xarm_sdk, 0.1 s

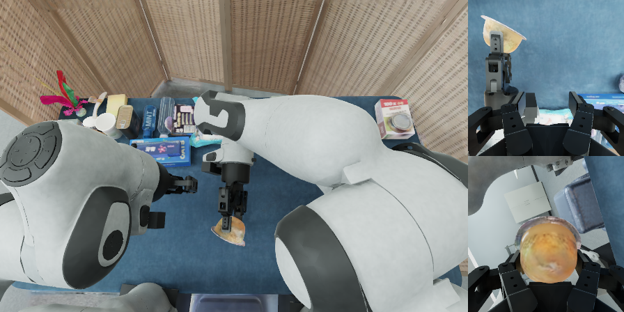R 235 14 199, -98 -2 -21, 21 -34 -92, 63. L 289 138 317, 18 -18 -97, -4 98 -19, 55. Camera 152 -11 852, 39 5 -92, 9 -100 -2
right.set_servo_cartesian([234.8, 14.2, 199.3, -103.1, 19.9, 86.6])
right.set_gripper_position(628)
left.set_servo_cartesian([288.6, 137.7, 316.6, -168.7, 9.5, -175.9])
left.set_gripper_position(553)

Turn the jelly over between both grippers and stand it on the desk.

right.set_servo_cartesian([277.5, 36.3, 237.1, -87.4, 10.0, 97.4])
right.set_gripper_position(500)
left.set_servo_cartesian([280.1, 87.9, 333.3, -171.3, 13.9, -185.6])
left.set_gripper_position(850)
